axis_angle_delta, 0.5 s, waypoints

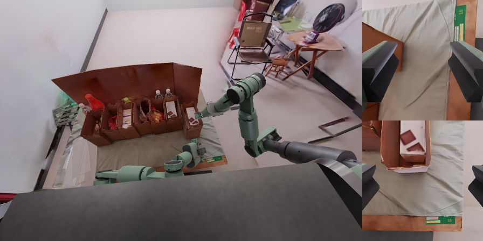R 496 -182 349, 41 4 -91, 9 -100 0, 75. L 335 -130 263, 40 -43 -81, -91 -16 -37, 47. Base. Head -6 57. Camera 109 -4 926, 54 -5 -84, -10 -100 -1

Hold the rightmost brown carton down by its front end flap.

right position: -0.1 0.1 0.0; rotation: 0.87 0.47 -0.13 0.3
left position: 0.0 0.0 -0.1; rotation: -0.65 0.18 0.74 1.1; gripper: 5.0
base: 2.3 0.8 0.0
head: 0.0 -0.1
